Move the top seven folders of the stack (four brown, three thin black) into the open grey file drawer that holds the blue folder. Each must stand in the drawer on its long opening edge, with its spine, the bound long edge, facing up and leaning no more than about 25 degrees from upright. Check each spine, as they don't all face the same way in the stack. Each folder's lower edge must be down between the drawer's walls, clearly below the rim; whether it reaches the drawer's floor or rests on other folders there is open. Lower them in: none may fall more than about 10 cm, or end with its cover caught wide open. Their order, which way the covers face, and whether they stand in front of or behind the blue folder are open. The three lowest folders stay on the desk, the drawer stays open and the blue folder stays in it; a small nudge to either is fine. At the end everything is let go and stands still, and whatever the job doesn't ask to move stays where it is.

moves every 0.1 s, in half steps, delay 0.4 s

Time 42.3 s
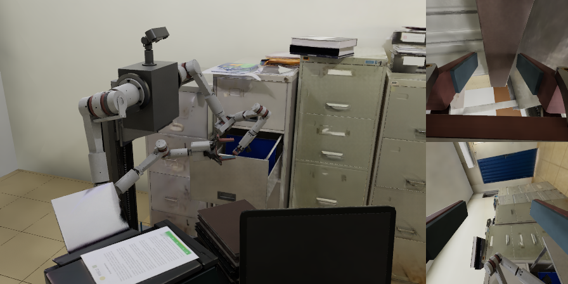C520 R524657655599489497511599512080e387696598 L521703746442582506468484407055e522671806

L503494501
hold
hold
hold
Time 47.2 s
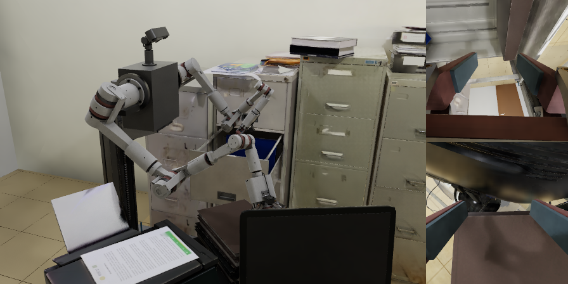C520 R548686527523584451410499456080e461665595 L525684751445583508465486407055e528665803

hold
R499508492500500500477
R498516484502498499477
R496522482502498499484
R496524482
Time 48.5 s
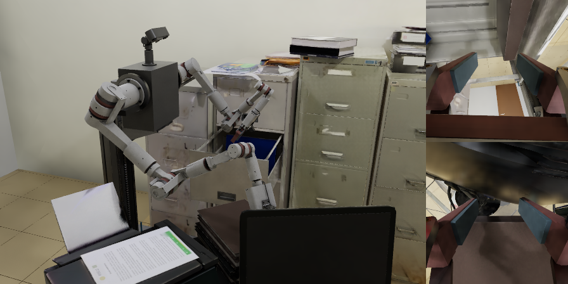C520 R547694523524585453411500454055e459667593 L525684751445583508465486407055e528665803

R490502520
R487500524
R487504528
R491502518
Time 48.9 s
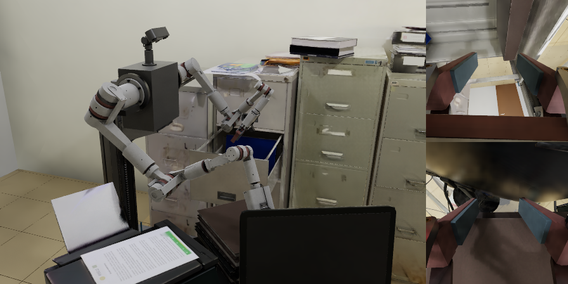C520 R545695525524584452411501455055e457670595 L525684751445583508465486407055e528665803

R491502518
R489502523
R488502526
R490502520
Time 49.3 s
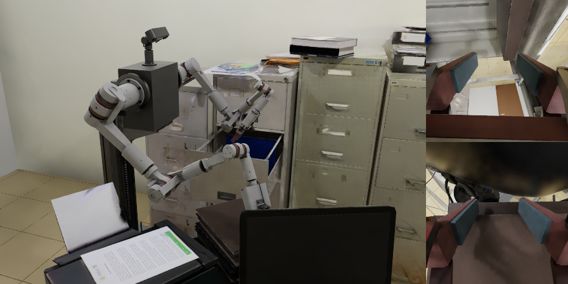C520 R543694529525584452411501455055e455672598 L525684751445583508465486407055e528665803

R490502520
R490502525
R488502526
R491502518
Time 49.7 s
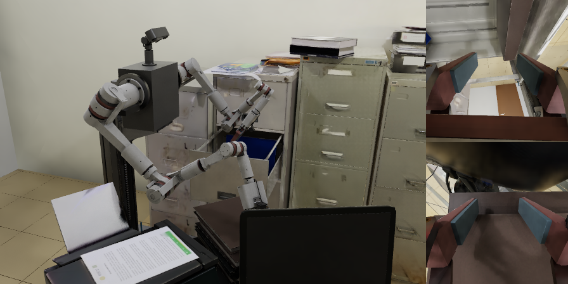C520 R542694532525584452411500455056e454673600 L525684751445583508465486407055e528665803

R493504515
R490504519
R495476515
R499450504
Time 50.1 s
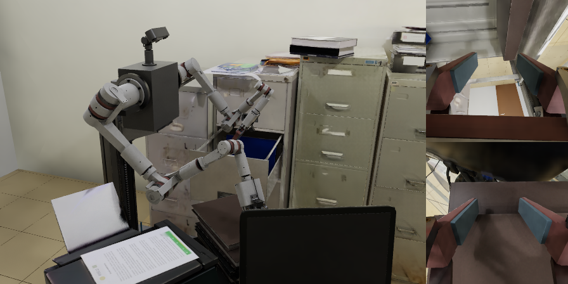C520 R539694537525584452411500455056e452675602 L525684751445583508465486407055e528665803

R502438499
R502436499
R502464499
R502488499
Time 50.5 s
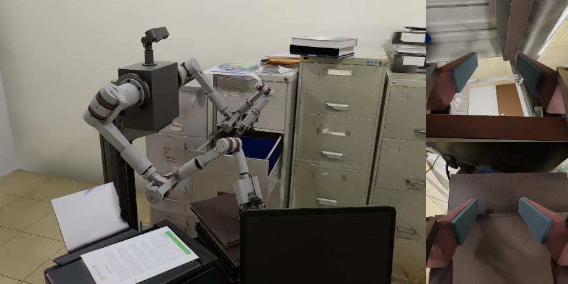C520 R537689540524585453411500455056e454674603 L525684751445583508465486407055e528665803

hold
hold
R499502504496498501500e497502503
R495506517487494507500e490512514
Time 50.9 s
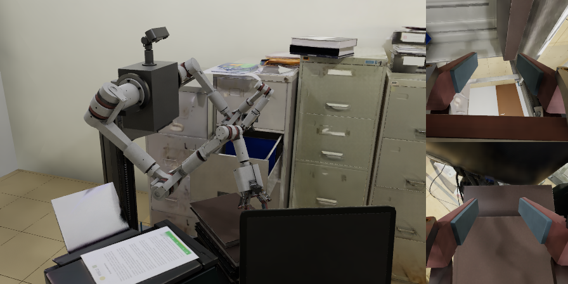C520 R538682540525585453411501455056e457671602 L525684751445583508465486407055e528665803

R489510536478488514500e480524526
R487512560469480520500e470532540
R488506581461474520500e459540551
R488500604455470522500e449544560
R485492626452466521500e443544567
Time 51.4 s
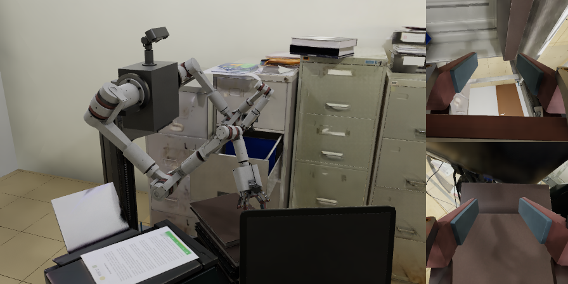C520 R536684544522582446413491451056e454674605 L525684751445583508465486407055e528665803

R485482648451462517500e434544570
R482474664454460514500e430540572
R476464672457460509500e429532570
R468456673462462505500e430526565
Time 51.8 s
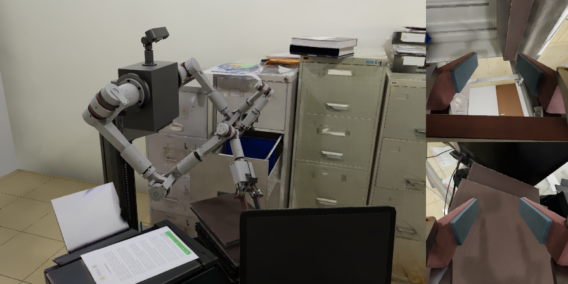C520 R533683564523564426429460443056e445682616 L525684751445583508465486407055e528665803

R462452666467464503500e436520559
R462452645474470499500e444514552
R464458619480476497500e453508542
R469466592487482498500e465506532
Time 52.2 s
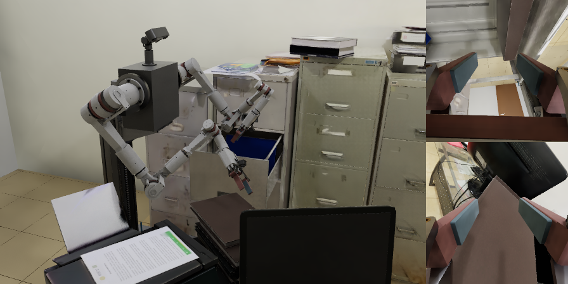C520 R528675599542540418450435443056e431689630 L525684751445583508465486407055e528665803

R480482552493490498500e481502519
R492494520e491502505
R499498504
hold
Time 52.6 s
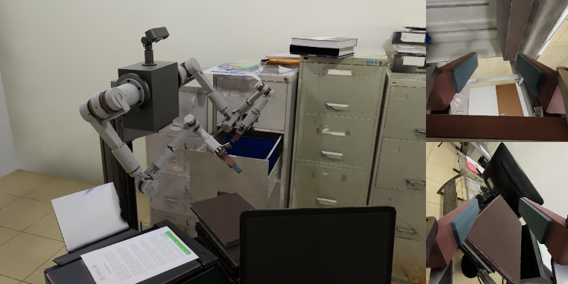C520 R521665626558526423460426446056e421692639 L525684751445583508465486407055e528665803

hold
hold
R476548475481506517500e470512487
R418644423437516554500e399530460
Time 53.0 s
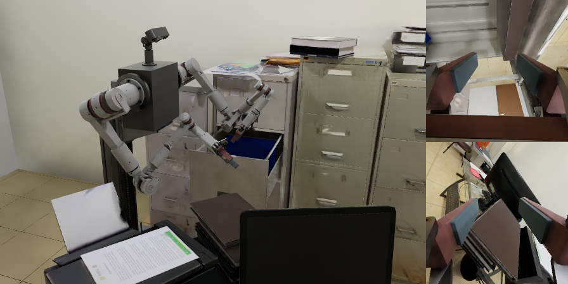C520 R520664628559525423461426446056e415693639 L525684751445583508465486407055e528665803

R362700398404518581500e343536439
R373656428420510567500e365522448
R440566475468502528500e439506479
R488512496494500506500
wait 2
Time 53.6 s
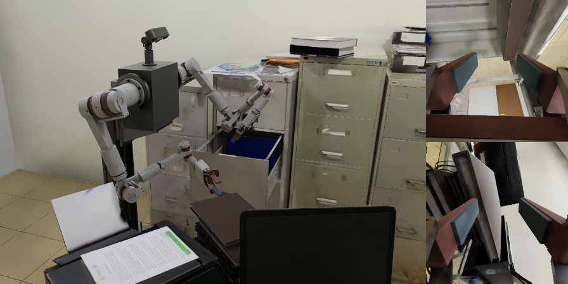C520 R497696611544501410499400499056e398697632 L525684751445583508465486407055e528665803

hold
hold
R515502476e508502487
R541502430e519504459
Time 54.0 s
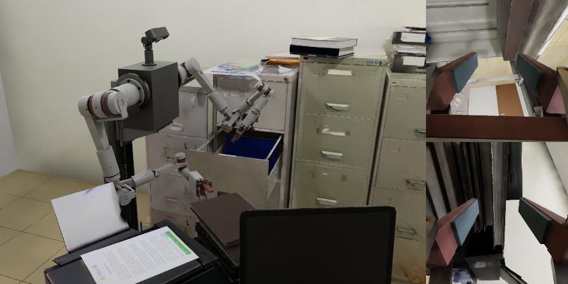C520 R497696610544500410501400500056e394698628 L525684751445583508465486407055e528665803

R542498421e522504454
R519494459e510502475
R505498490
hold
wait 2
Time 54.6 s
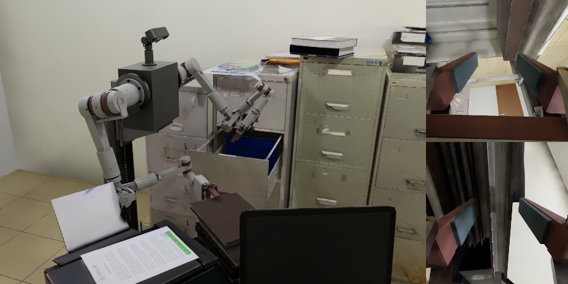C520 R503696599544499410500400501056e396698624 L525684751445583508465486407055e528665803

R500500500500500500460
R500500500500500500460
R500500500500500500460
R500500500500500500476
R500500500500500500479
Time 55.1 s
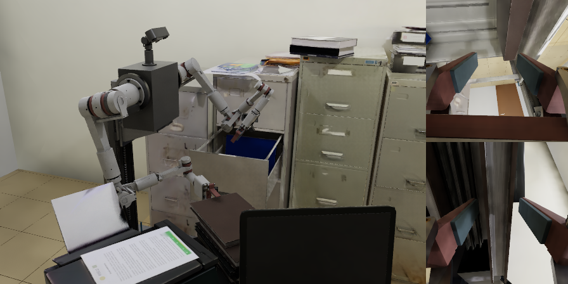C520 R503696599544499410500400501045e396698623 L525684751445583508465486407055e528665803

R500498500500500500479
R500500500500500500479
hold
hold
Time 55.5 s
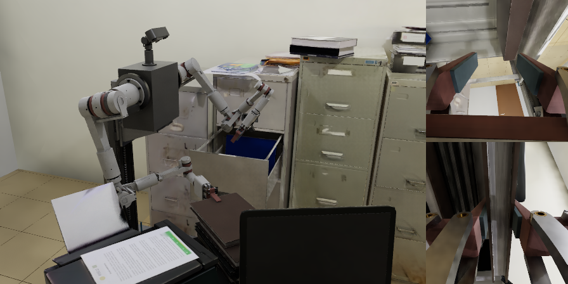C520 R503696599544500410501400500023e396698623 L525684751445583508465486407055e528665803

hold
hold
R501470502497500499490e502500499
R502418499495500498490e508500499
R499410498494500496490e508500499
R500448500e506500498
R500492500
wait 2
R500496500
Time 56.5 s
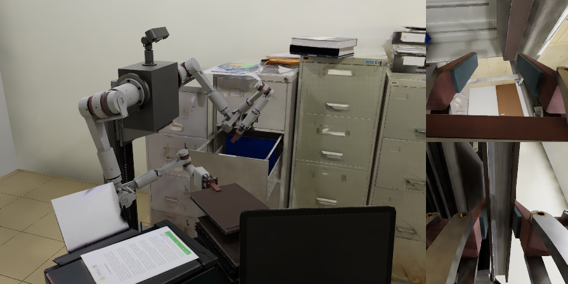C520 R503684599544498410500400503023e397698623 L525684751445583508465486407055e528665803

R511496502502496499490e503500497
R540494511504484501490e507500485
R573488527505468502490e512500468
R598478550506454500490e517500453
R606466571507446495490e521498446
R607450598508438493490e524496441
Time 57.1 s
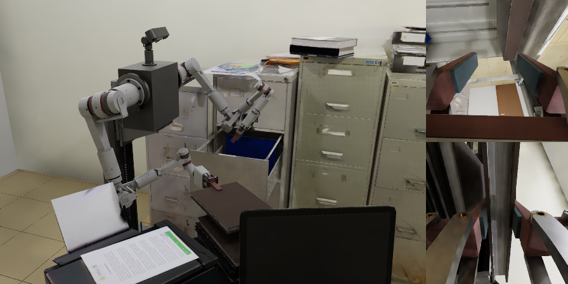C520 R507684601549500413500400500023e398698621 L525684751445583508465486407055e528665803

R586436616506436492490e525492438
R562426627504436488490e523490439
R537422627504442486490e520490444
R514424618502448487490e519490453
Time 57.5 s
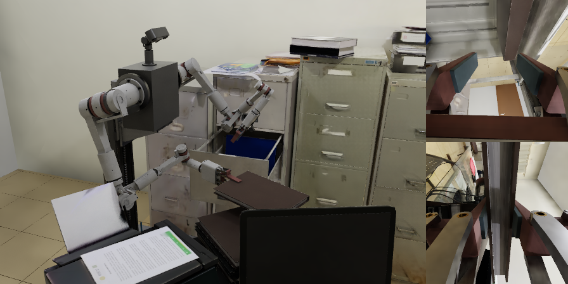C520 R532676620583503445499400494023e402697609 L525684751445583508465486407055e528665803

R499438592500460489490e513490464
R494464549500478494490e507494478
R499486515501494497490e504498492
hold
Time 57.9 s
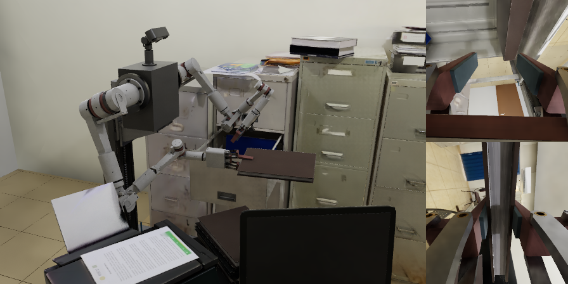C520 R540661647599496484494401490023e405696599 L525684751445583508465486407055e528665803

hold
hold
hold
hold
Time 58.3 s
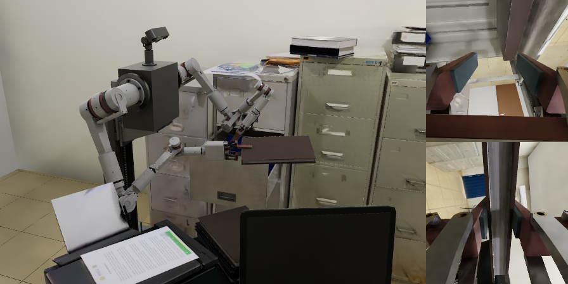C520 R539658651599494490493401489023e406695596 L525684751445583508465486407055e528665803

hold
L501500491497498503500e499500498
L509496467486498507500e500500489
L520488438472498510500e503498478
L532476410460494514500e505496466
L543466389450492516500e506494457
L556456378441492514500e506492451
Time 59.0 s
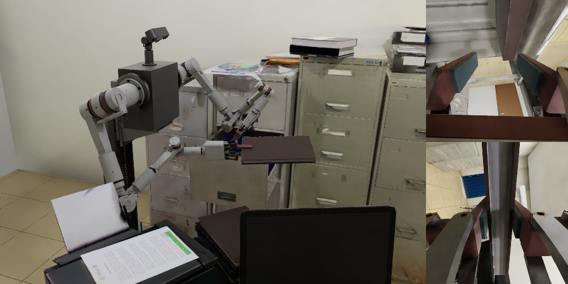C520 R539658651599494490493401489023e407695596 L525684749443582504466481408055e528665801

L570444367433488515500e506490445
L578434368431486514500e505488443
L586430376431484510500e505486441
L586430389436482506500e503486444
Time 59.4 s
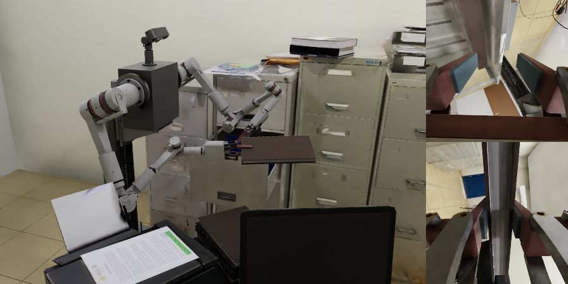C520 R539658651599494490493401489023e407695596 L535677725435570472474445421055e529664793

L583432400441480506500e502484446
L575442418450482503500e500486453
L566452434458484502500e500486460
L547464454471486502500e500490470
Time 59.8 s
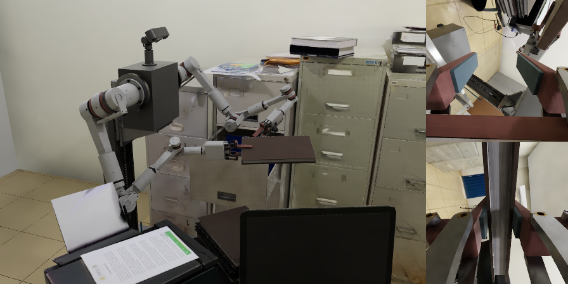C520 R539658651599494490493401489023e407695596 L553663698436541435487411457055e530662782

L527480474484492502500e498496482
L507494491494498500500e500496494
hold
hold
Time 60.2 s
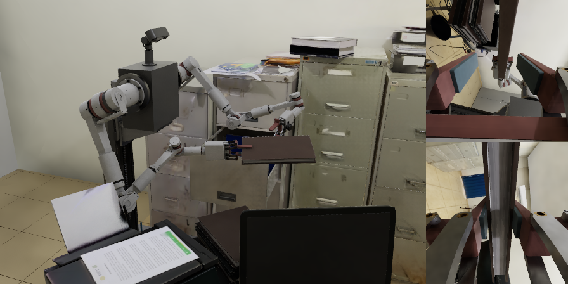C520 R539658651599494490493401489023e407695596 L567653684445517418492401486055e530660774

hold
hold
L501504466e502492482
L496514404e502478451
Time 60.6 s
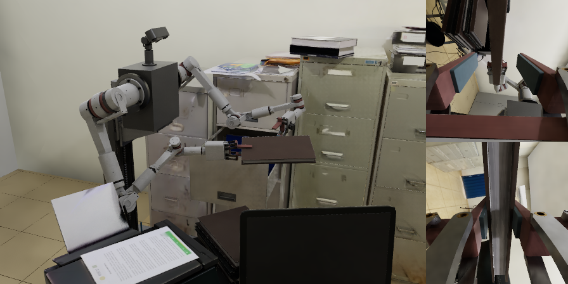C520 R539658651599494490493401489023e407695596 L568652682446514417492401488055e530658770

L489514391e501474442
L492506448e501486472
L496500489
hold
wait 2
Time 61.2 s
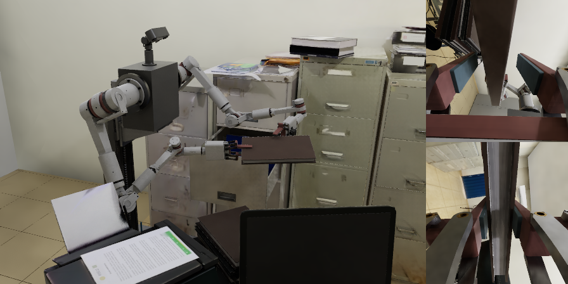C520 R539658651599494490493401489023e407695596 L567653666446513417492401489055e530656764

hold
L502500499500500500460
L500500500500500500460
L500500500500500500460
L500500500500500500475
L500500500500500500478
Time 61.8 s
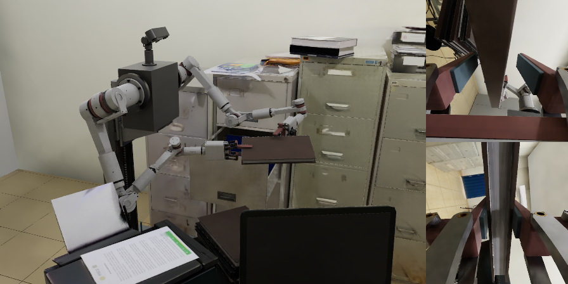C520 R539658651599494490493401489023e407695596 L567653666446513417492401489035e530655764

L500500500500500500478
L500500500500500500478
hold
hold
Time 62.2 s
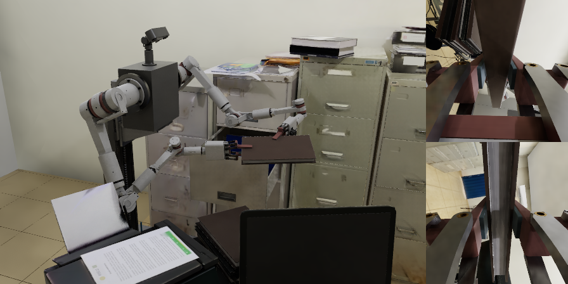C520 R539658651599494490493401488023e407695596 L567654666446514417492401489023e530655764

hold
hold
R498500501500500500535
R500500500500500500535
R500500500500498500529
R500502500500500500510
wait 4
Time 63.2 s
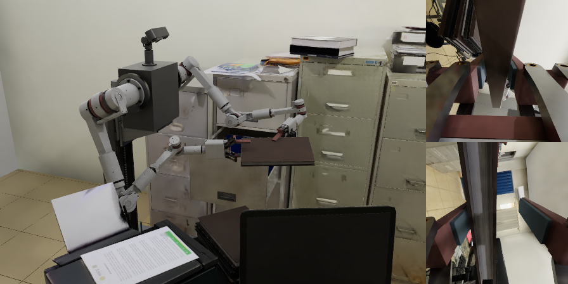C520 R539656651599492491491401489057e407695596 L566656666446515417493401487023e530656764

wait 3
R465508504500498500500e469502492
R401516514500494500500e415504481
R390514518500494500500e404502481
R442512510e448500491
R488504502
hold
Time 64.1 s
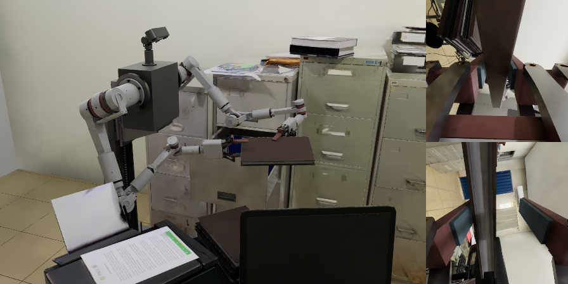C520 R527657653599491493490401489057e400695595 L566656666446515417493401487023e530656764

hold
hold
L503492508502502499490e506496504
L508472529509504497490e519482517
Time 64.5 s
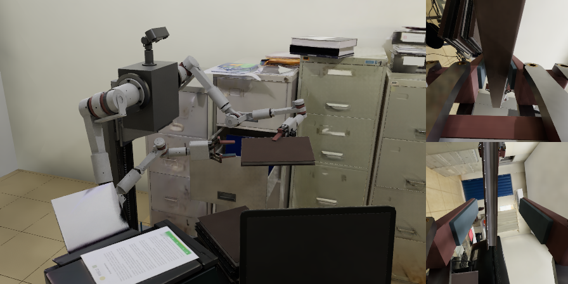C520 R523658654599491494491401489057e393695594 L567656666446515417493401487023e531655765

L513448559518506491490e534468530
L515430584526506489490e545452543
L518416604533504486490e554436555
L517412619541502483490e557424565
L511414626545500482490e554416568
L509420628545494482490e546414569
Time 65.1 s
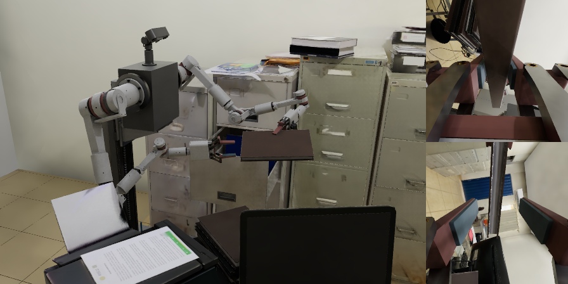C520 R523658654599491494491401489057e393695594 L568646678443528422488404474023e537648770

L509430620543488483490e535422564
L504440607539488484490e526430556
L502456584529490487490e518446545
L503474550516494492490e509468526
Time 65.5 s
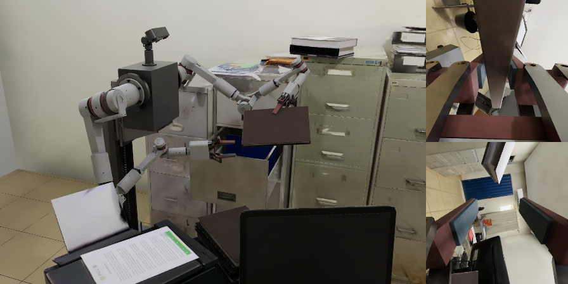C520 R523658654599491494491401489057e393695594 L570626708450560438478422442023e547631784

L504490518506496498490e501490510
L501498502
hold
hold
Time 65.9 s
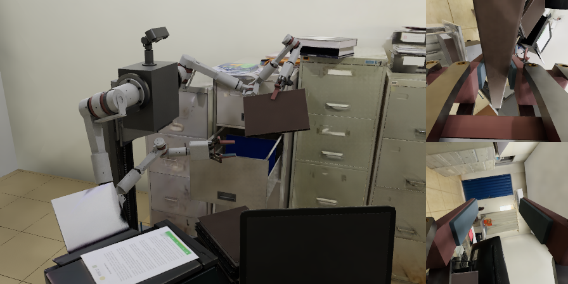C520 R523658654599491494491401489057e393695594 L571619722458574447477435428023e551622792

hold
hold
L494506502504500499490e501502502
L478520504513502500490e501502502
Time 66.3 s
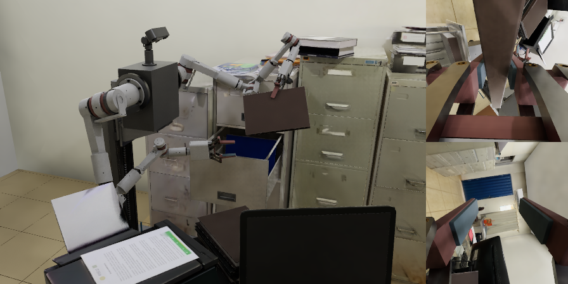C520 R523658654599491494491401489057e393695594 L571618722458574447477435427023e552621793

L455538510526504501490e501502502
L432554518541506502490e501502504
L419566529551508501490e501500504
L407578544558512496490e501502504
L402582560564512494490e501506504
L407580573567510491490e501506502
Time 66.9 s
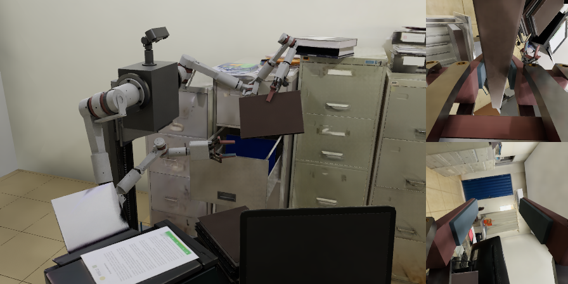C520 R523658654599491494491401489057e393695594 L561625725456582463476450417023e552621793

L414574586566512487490e501506502
L425562594563514486490e499506503
L435550597558516484490e500508500
L450538592549516483490e498508501
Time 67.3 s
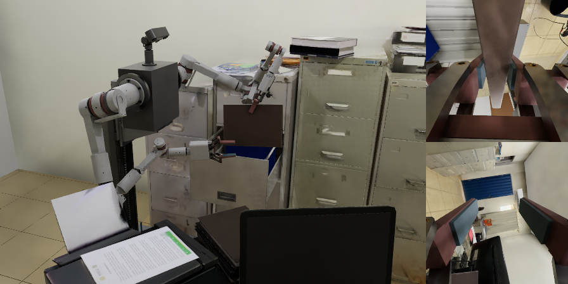C520 R523658654599491494491401489057e393695594 L538644738460590513466498406023e552622793

L462526579541514483490e498506501
L476516557529510487490e500504500
L487508536518506491490e500504500
L498502513507500495490e500502500
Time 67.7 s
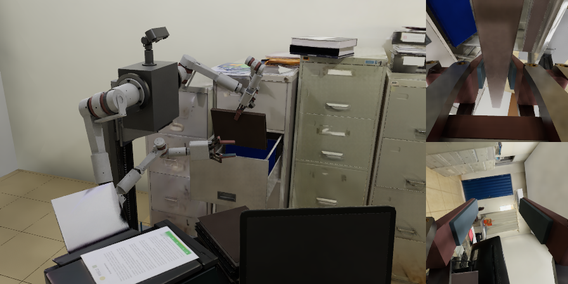C520 R523658654599491494491401489057e393695594 L525653758473582551457538418023e552623794

hold
hold
hold
hold
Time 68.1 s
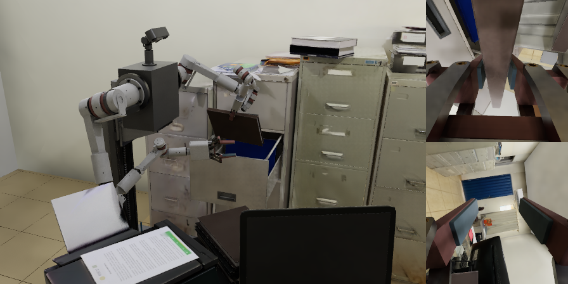C520 R523658654599491494491401489057e393695594 L522655764479577561456548424023e552624794

L501508496498498501490e498508501
L500532483493496505490e492530503
L499564468486494509490e483556506
L499590460481492513490e472578510
L499612456478488514490e460596514
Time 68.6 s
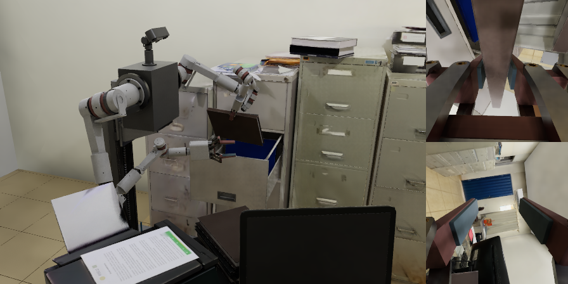C520 R523658654599491494491401489057e393695594 L523655764479577560456548424023e551627794

L502626457478488514490e449606518
L504638463479488512490e437610520
L503640478482488509490e431604522
L501638491485490505490e426598526
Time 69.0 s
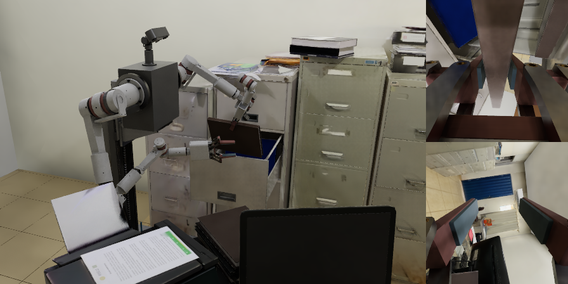C520 R523658654599491494491401489057e393695594 L523674755469583547458533415023e545640796

L501628504491492503490e428584524
L499606515494494502490e435566521
L498582518496496501490e447548519
L496550512e468528511
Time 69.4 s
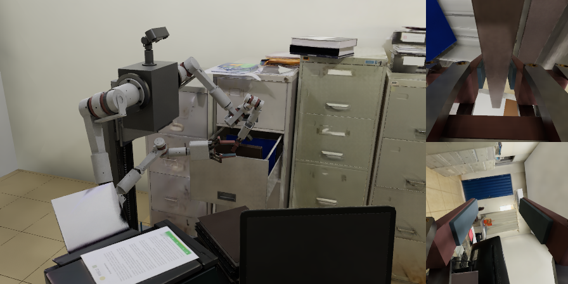C520 R523658654599491494491401489057e393695594 L526706750461587531464517408023e531662801

L496518506e489510504
hold
hold
hold
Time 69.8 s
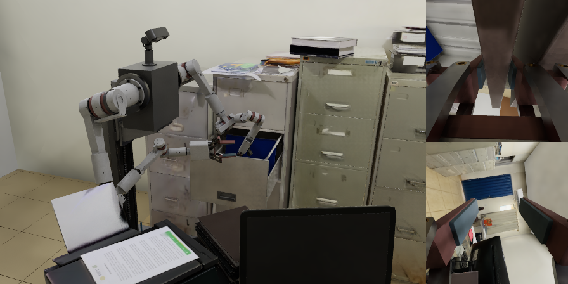C520 R523658654599491494491401489057e393695594 L526721752460587528466515407023e522672804

hold
L500500500500500500514
L502500499500500500511
L500498500500500500509
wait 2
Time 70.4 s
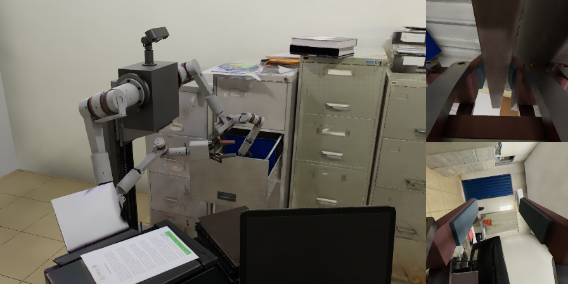C520 R523658654599491494491401489057e393695594 L526721752460587528466514407027e521672804

hold
hold
hold
hold
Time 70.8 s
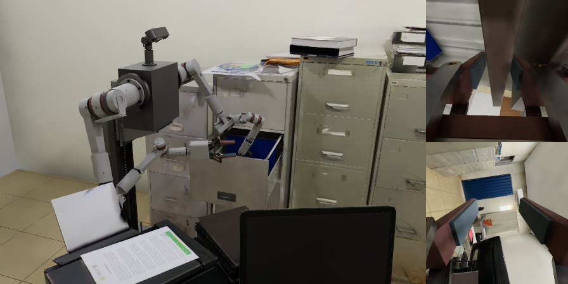C520 R523658654599491494491401489057e393695594 L526720752460587528466514407032e521672804

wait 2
L501480496500498500500e507494495
L502428487499496503500e527476486
L506372481e548456474
L509352488e555444470
L508366497499504496500e548446474
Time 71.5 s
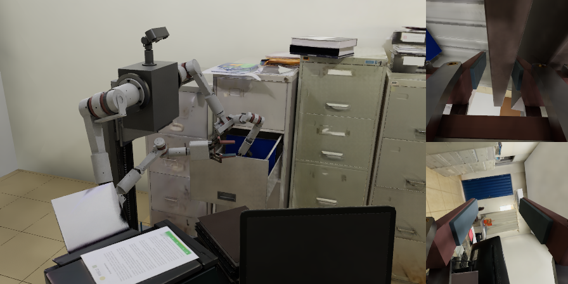C520 R523658654599491494491401489057e393695594 L525719752460587528467515407032e523670803

L508410504498504494500e532462482
L504464501e513486493
L501494497
hold
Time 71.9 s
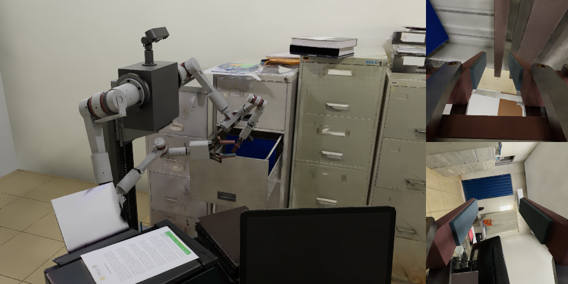C520 R523658654599491494491401489057e393695594 L526691751459587528467515407032e531663799

hold
hold
hold
R522504471504508501500e511500502
